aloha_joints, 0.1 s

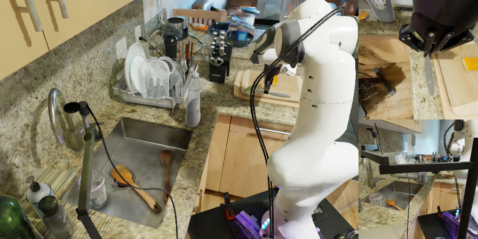R joints -8 17 -18 -114 5 137 -77, 565 -279 275, 8 -8 -99, 73 -67 11, 6. Camera -304 493 961, 73 -26 -63, -33 -94 0
[-0.146, 0.295, -0.317, -1.994, 0.080, 2.384, -1.352, 0.07]

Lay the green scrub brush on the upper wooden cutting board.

[-0.279, 0.596, -0.269, -1.543, 0.173, 2.220, -1.531, 0.00]
